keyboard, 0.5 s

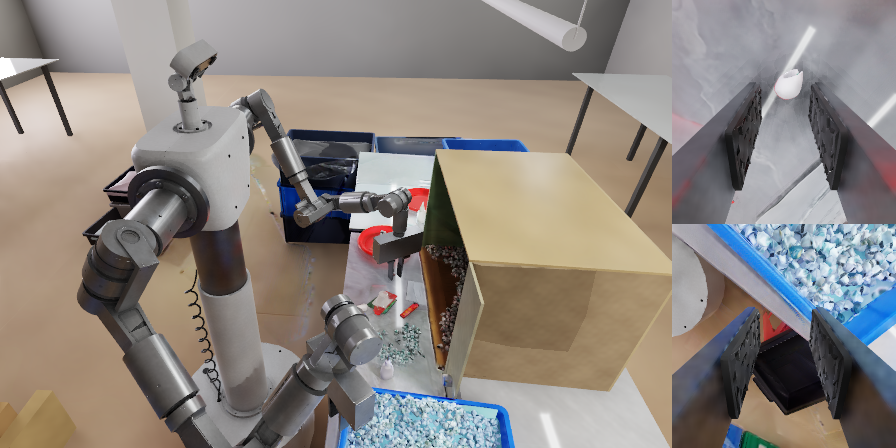R 6 814 476, 1 100 0, 56 0 -83, 27. L 206 952 1080, 1 100 0, 91 -1 42, 27. Base. Camera 967, 0 56 83, 100 0 0

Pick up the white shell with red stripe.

R> x1 L> a4 f4 w3 e13 j1 x1
